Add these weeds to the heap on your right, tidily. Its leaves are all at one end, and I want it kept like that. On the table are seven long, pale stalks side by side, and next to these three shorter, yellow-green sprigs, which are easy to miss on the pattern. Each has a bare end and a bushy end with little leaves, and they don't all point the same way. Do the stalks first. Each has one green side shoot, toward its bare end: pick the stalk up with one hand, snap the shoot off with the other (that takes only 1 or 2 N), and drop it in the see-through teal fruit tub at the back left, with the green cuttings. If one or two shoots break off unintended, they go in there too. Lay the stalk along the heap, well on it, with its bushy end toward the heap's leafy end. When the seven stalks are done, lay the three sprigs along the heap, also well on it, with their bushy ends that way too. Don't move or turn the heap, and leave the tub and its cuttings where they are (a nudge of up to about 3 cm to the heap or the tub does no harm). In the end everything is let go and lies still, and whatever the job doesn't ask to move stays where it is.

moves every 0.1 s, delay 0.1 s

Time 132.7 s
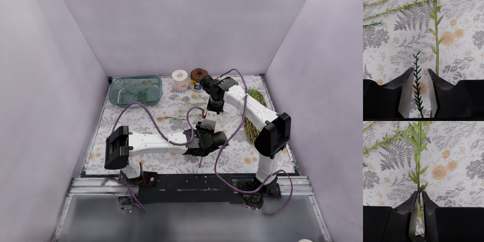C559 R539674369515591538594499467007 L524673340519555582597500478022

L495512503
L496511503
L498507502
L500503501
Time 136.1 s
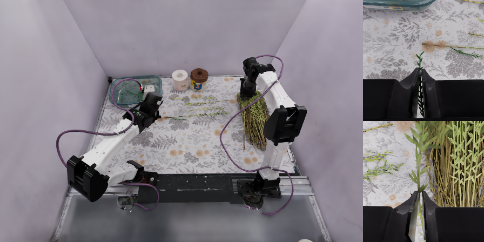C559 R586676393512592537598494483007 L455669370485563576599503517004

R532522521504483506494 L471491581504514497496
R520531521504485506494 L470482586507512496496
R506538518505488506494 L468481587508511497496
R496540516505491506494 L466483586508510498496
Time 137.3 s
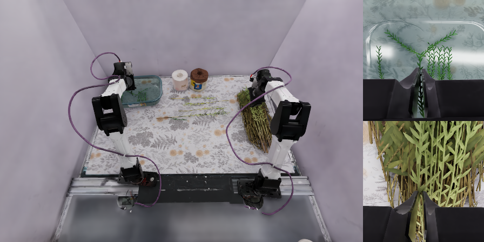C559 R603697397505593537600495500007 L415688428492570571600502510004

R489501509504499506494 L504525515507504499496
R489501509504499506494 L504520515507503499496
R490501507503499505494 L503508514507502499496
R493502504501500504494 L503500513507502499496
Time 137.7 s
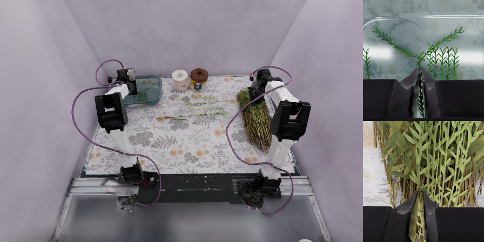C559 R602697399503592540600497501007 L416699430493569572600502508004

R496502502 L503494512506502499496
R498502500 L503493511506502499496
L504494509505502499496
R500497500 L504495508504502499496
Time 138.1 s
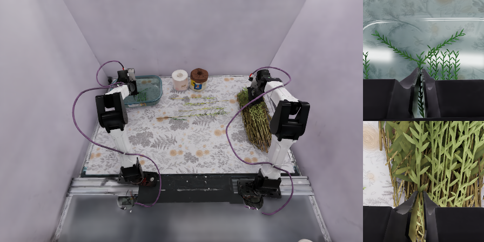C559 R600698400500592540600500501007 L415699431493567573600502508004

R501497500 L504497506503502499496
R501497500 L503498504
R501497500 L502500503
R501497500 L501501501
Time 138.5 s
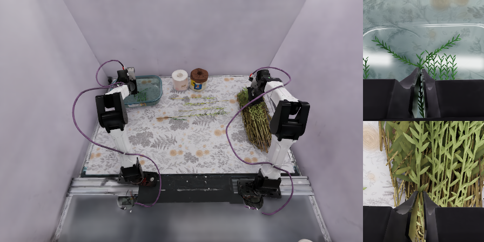C559 R600698400500592540600500500007 L416698432495565576600501506004

R501497500
R500497500
R500497500
R500497500
R500497500
R500497500
R500497500
R500497501
R500497501
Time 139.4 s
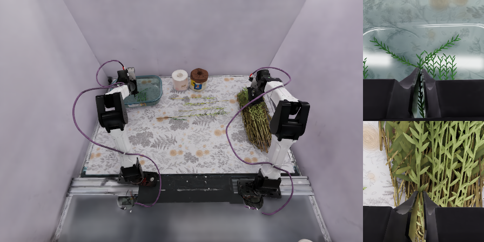C559 R600698399500592540600500500007 L416699433495565576600500506005

R500498501
hold
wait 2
R500500500500500500520 L500499500500500500522
R500500500500499500520 L500499500500500500522
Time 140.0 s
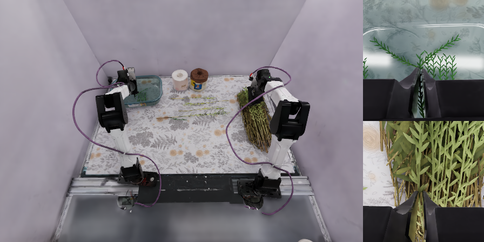C559 R600698400500592540600500500007 L416699433495565576600500506005

R500500500500499500518 L500499500500500500519
hold
hold
hold
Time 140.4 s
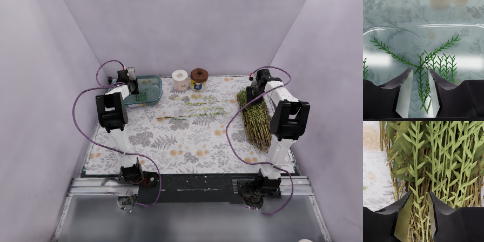C559 R600698400500592540600500500026 L416699433495565576600500506026

hold
R500490498 L500487500
R500479496 L500475500
R500460493501501500500 L503451500
R500444490502502499500 L505430499
R500426485504506499500 L524421488502505500500
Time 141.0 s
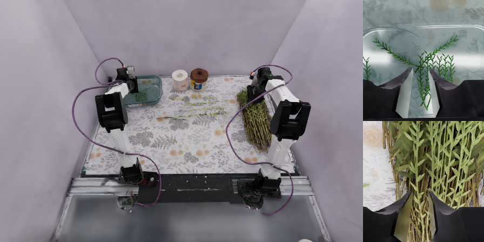C559 R600695399500592539600500500026 L416696433495567574600500506026

R499415481506509499500 L544417476503510500500
R495419472506513499500 L568439462503520499500
R491428464505515499500 L586461456502529498500
R484450455502514499500 L594485452501538498500
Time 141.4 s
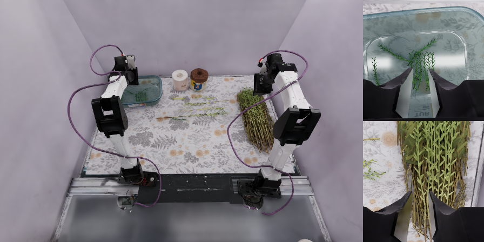C559 R600668396503588548600500494026 L427673429502563577600501497026

R480466453502513500500 L593501450499543498500
R480484456501512499500 L592503451501547497500
R482498459500511499500 L592499451502550497500
R487504471499509499500 L593494450504552496500
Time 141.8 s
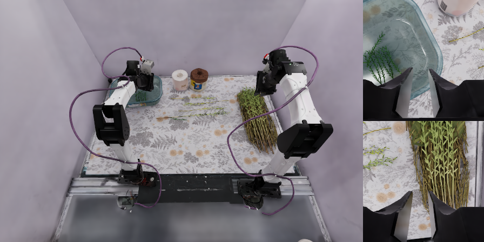C559 R593654383507585552599501485026 L453673416533564569591499459026

R491507480500508499500 L595491449505554495500
R497506491500506499500 L594495445504553495500
R500506496500505499500 L593500442503552495500
R502504501501504499500 L582518447502548495500
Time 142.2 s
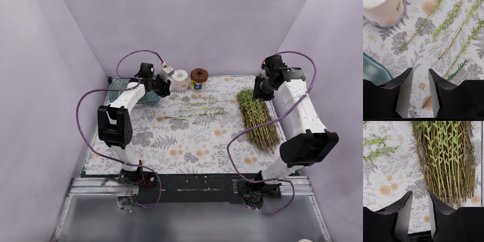C559 R589655376509586550598501481026 L481672404564561548560499420026

R502504502501503498500 L571536454502544496500
R502504502501503498500 L547556468500536496500
R502504502501503498500 L528568477499530497500
R501503502 L513563484500520497500
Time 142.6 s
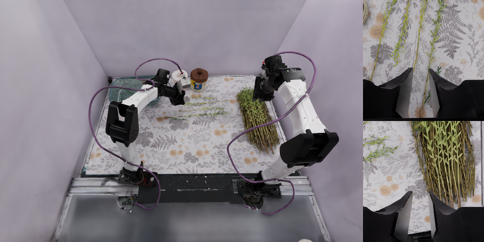C559 R590655376510586550598500479026 L501681393579559519524500403026

R500501502 L508553489501514496500
R500499502 L506536491502509495500
L507526495502506495500
L506515495501504496500
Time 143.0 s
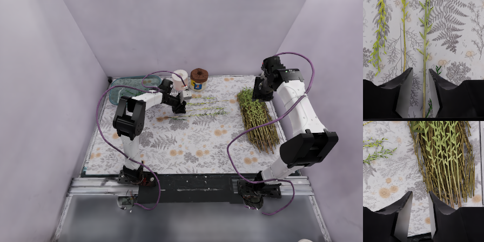C559 R590656376512585551597499478026 L502698390580559509512499401026

L504509494500503496500
L504505492499503497500
L503505491498503497500
L503505490497503497500
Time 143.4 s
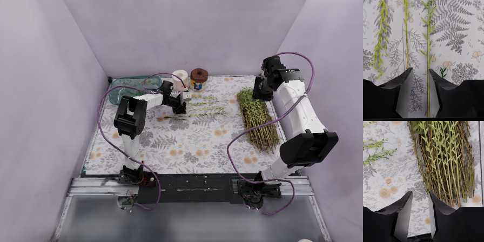C559 R590656376513585551597499477026 L503700392581558510511502401025

L503505489496503497500
L502505490496502498500
L501504493497501498500
L501503496
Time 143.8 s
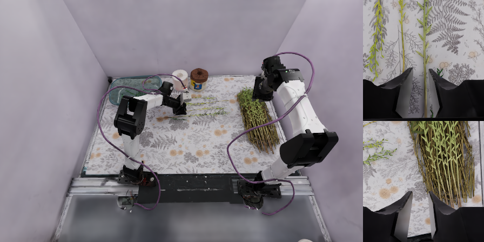C559 R590656376513585551597499477026 L503700390582556508509501400025

L500502498
hold
hold
hold
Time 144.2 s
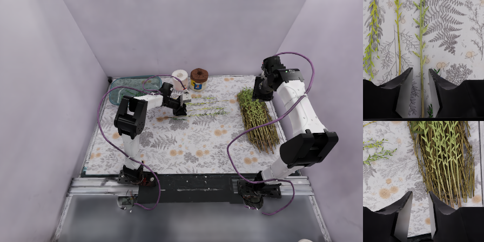C559 R590656376513585551597499477026 L504701389583556507509499400025

L500507500500498501500
L500515499500497501500
L499518499500497501500
L500518501500497501500
L501513504
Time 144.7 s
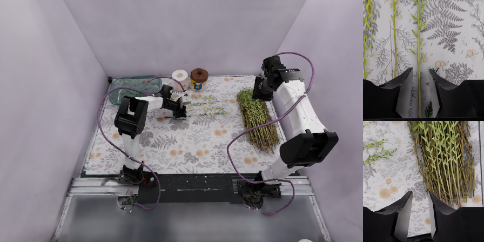C559 R590656376513585551597499477026 L503705388583555507509498400025

L501509505
L500508504
L500508503
L500506502
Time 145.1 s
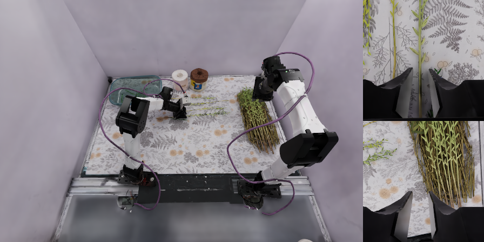C559 R590656376513585551597499477026 L504708388583555508510499401025

L500505501
L499505500
L499505499499498502500
L499505499499498502500
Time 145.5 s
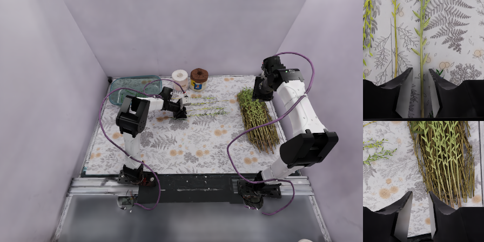C559 R590656376513585551597499477026 L504708389584554509510500401025

L498505499499499503500
L497505499499499503500
L497505500499499503500
L497505500499499503500
L497505500499499503500
L497505500499499503500
L497505500
L498504499
L498504500499499502474
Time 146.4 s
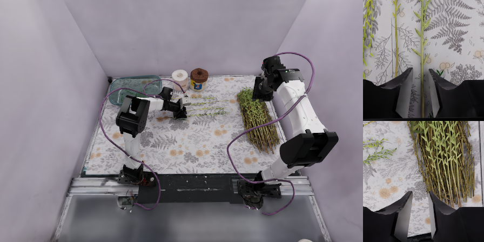C559 R590656376513585551597499477026 L504708389584554509511500401025

L498504500500499502474
L498504499499499502484
L498504500499499502495
L498504500499499502495
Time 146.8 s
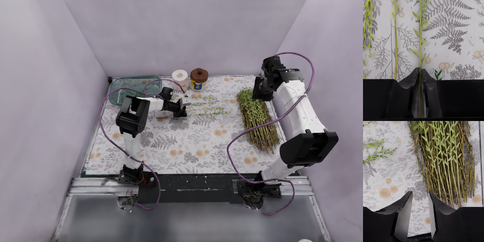C559 R590656376512585551597499477026 L504708389584554509511500401005

L498504500499499502495
L498492500
L498481500
L498458501500497502496
L498436501500494501496
R490502497 L502411496502483500496
R480504495499501501500 L509391495505473497496
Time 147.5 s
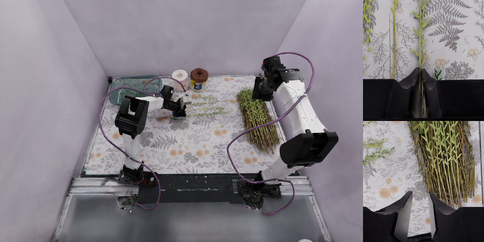C559 R590656376512585551597499478026 L502704387580560510515496401005

R461508490497503501500 L524395478507463495496
R450512485495506501500 L535414460506456494496
R439518482492510500500 L540450446503450493496
R433522481491513500500 L541471448503445493496
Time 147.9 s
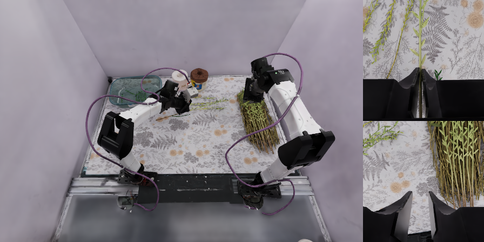C559 R575656374508586550598501481026 L509679377571562535543502410005

R434526486490515500500 L537479455505442491496
R437529491490516499500 L534478460508441490496
R449528495492516498500 L528475468509448488496
R458525498494514497500 L523476474508454488496
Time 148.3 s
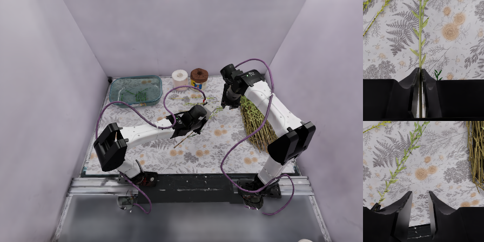C559 R551661369508590542597502476026 L523680353547564561575507434005

R472521499496512497500 L518475486507464488496
R481517501498509496500 L513475491507472488496
R493514502499507496500 L507477498505481489496
R501511503499506495500 L504479502504488490496
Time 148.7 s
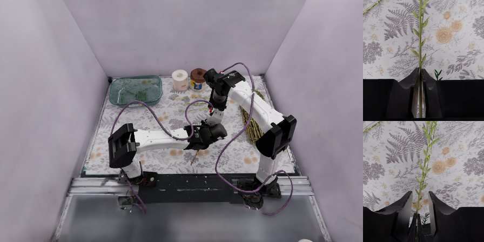C559 R539666368510592539595503470026 L528679345528560575591509459005

R505509503499505495500 L505479505503493490496
R506509504499504495500 L507479505503496490496
R506510504499503495500 L510479504503497490496
R506510504499503495500 L510479504503498490496
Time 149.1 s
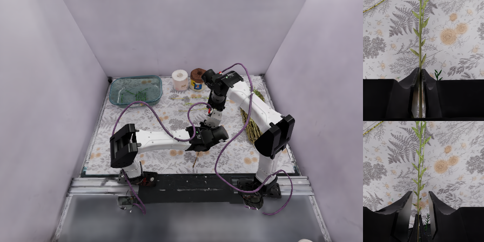C559 R538666368511592539595503468026 L526679345523559578593509466005

R506509503499502496500 L510480504502498491496
R504506502499502497500 L509483503502499492496
R503501501 L506487502502500494496
R502500500 L503492501501500496496
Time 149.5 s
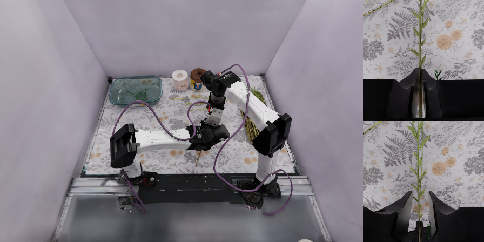C559 R539668369515592538594499466026 L529676346524556579594505468005

L501495500
L499498499
L499500499
hold
